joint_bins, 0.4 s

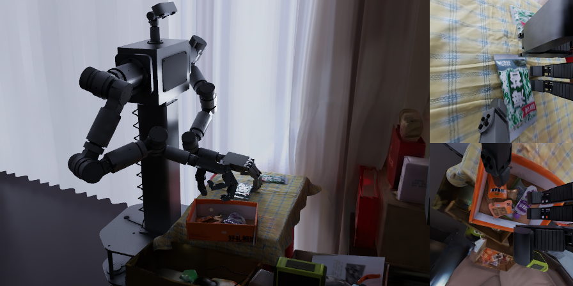R joints -107 59 -139 136 137 47 26, 370 -296 128, -5 -24 -97, -100 9 3, 49, tips -60 -62 140, -71 -118 138, -47 -137 136, -6 -90 63. L joints 33 128 -142 43 2 -86 68, 390 19 21, 0 -14 -99, 92 39 -5, 66, tips -58 74 135, -71 150 129, -47 171 130, -11 105 32. Camera 907 -1738 897, -32 88 -34, 94 35 0

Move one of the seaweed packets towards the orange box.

128 128 128 128 128 128 128 105 128 128 128 128 128 128 128 128 128 128 128 128 127 128 127 129 127 128 129 145 127 126 129 128 128 128 127 131 128 128 128 128
